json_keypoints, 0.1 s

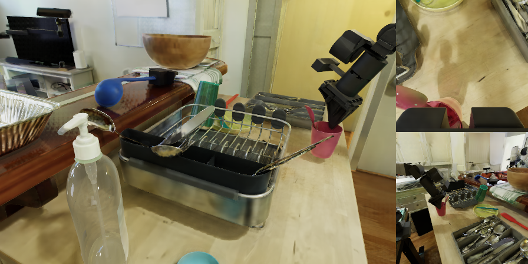R 291 -111 106, 41 -17 -90, -48 -88 -6, 3. Camera 382 619 380, 37 -82 -44, -91 -42 2
{"arm": {"points": [241.3, -90.7, 213.8, 296.1, -100.8, 107.0, 285.3, -120.5, 105.7]}}

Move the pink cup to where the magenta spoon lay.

{"arm": {"points": [252.1, -127.5, 223.4, 308.7, -132.1, 117.2, 301.1, -150.5, 115.8]}}
